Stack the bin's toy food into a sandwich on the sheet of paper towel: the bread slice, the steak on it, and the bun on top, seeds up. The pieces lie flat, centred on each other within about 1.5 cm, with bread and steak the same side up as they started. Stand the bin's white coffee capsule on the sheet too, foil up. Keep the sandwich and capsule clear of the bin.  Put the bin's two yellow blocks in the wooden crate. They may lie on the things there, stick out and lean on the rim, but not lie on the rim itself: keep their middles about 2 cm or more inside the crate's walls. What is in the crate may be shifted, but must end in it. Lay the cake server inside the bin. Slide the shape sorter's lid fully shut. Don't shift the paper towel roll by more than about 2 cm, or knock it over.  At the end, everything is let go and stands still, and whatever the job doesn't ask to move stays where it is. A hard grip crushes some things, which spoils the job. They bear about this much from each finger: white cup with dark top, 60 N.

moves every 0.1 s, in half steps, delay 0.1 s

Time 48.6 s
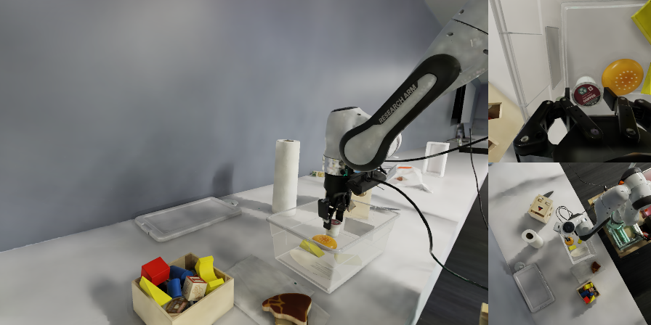C511 R572580419505599514421512440059e625447334

R504500499500502500460
R502498499500500500460
R501498498500500500460
R501498498500500500460
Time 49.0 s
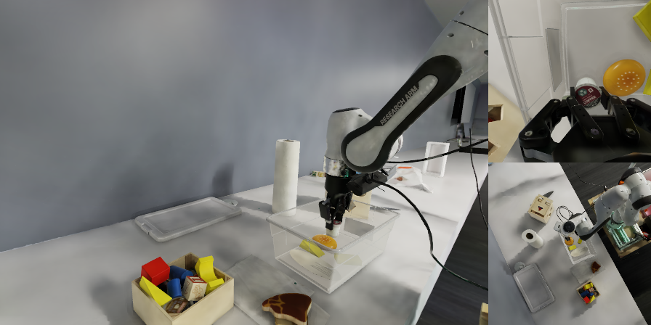C511 R572581419505599514420513441044e625447334

R501498498500500500460
R501498498
R501498496
R501498498
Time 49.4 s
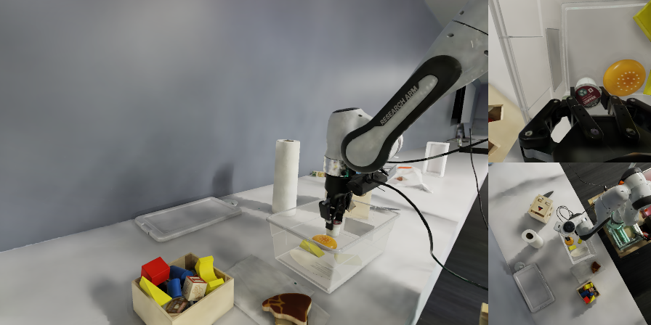C511 R572581419505599515420513441044e625447333

R499498498
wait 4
R497468495
R494440490
R485410479498492499490
R473392468498482499490
R451388452496470499490
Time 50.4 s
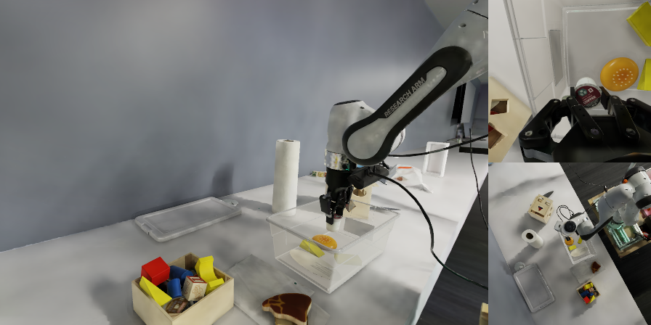C511 R571574419505599516421513441044e628447328

R435394440496462501490
R427414433494460500490
R425434433494462498490
R424448435492464498490
